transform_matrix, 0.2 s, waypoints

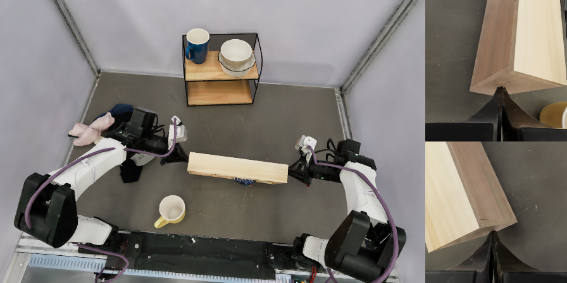R 251 -250 146, 32 82 -47, 90 -42 -12, 0. L 262 78 161, 2 -91 -41, -99 -8 15, 0. Camera -83 -14 921, 48 1 -88, 7 -100 2
right matrix: 0.293 0.901 0.319 0.251 0.383 -0.417 0.824 -0.250 0.876 -0.119 -0.467 0.146; gripper: 0.000
left matrix: 0.168 -0.986 0.017 0.262 -0.405 -0.084 -0.911 0.078 0.899 0.146 -0.413 0.161; gripper: 0.000

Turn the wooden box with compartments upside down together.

right matrix: 0.033 0.920 0.390 0.234 0.268 -0.384 0.883 -0.231 0.963 0.076 -0.259 0.162
left matrix: -0.127 -0.987 0.101 0.251 -0.339 -0.052 -0.940 0.065 0.932 -0.154 -0.327 0.177
